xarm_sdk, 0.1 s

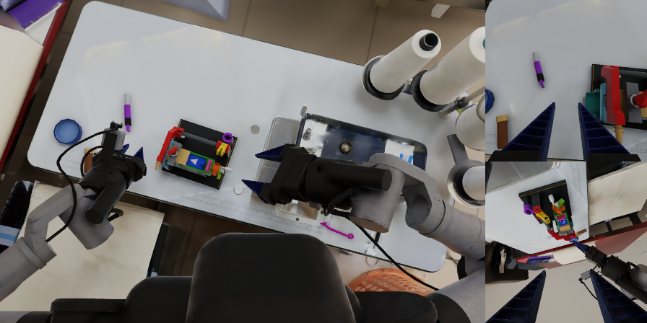R 289 -23 285, 22 68 -70, -87 45 17, 63. L 369 272 132, 67 -16 -72, -23 -97 0, 34. Camera 145 -1 1159, 18 0 -98, 0 -100 0
right.set_servo_cartesian([289.3, -23.5, 284.7, 166.2, 43.9, -127.1])
right.set_gripper_position(514)
left.set_servo_cartesian([368.9, 271.6, 132.0, 179.9, -43.8, -13.0])
left.set_gripper_position(282)

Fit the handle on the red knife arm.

right.set_servo_cartesian([289.3, -23.5, 284.6, 166.1, 44.0, -127.2])
right.set_gripper_position(521)
left.set_servo_cartesian([364.9, 297.6, 118.1, 180.0, -44.9, -11.1])
left.set_gripper_position(289)
